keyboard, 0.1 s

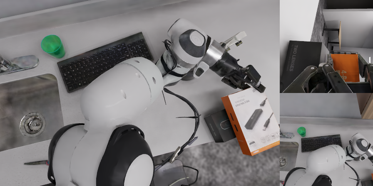R 384 633 183, 80 20 -57, 17 -98 -11, 41. Camera 758, 0 97 26, 100 0 0

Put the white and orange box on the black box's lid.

> x40
